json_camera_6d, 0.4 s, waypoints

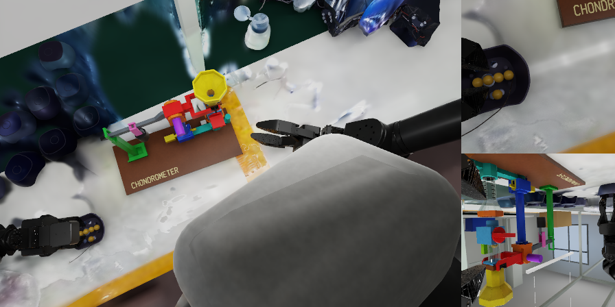R 55 -59 759, -98 -19 -4, 8 -22 -97, 84. L -400 209 816, 20 17 96, 11 97 -20, 20. Camera 873, 0 -20 -98
{"right": {"position": [0.055, -0.059, 0.759], "rotation": [-0.174, 0.958, -0.229, 0.083, -0.217, -0.973], "gripper": 0.084}, "left": {"position": [-0.400, 0.209, 0.816], "rotation": [0.973, -0.147, -0.178, 0.111, 0.974, -0.196], "gripper": 0.020}}

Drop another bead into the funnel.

{"right": {"position": [0.055, -0.059, 0.759], "rotation": [-0.174, 0.958, -0.229, 0.083, -0.217, -0.973], "gripper": 0.084}, "left": {"position": [-0.397, 0.213, 0.827], "rotation": [0.973, -0.147, -0.179, 0.110, 0.974, -0.199], "gripper": 0.021}}
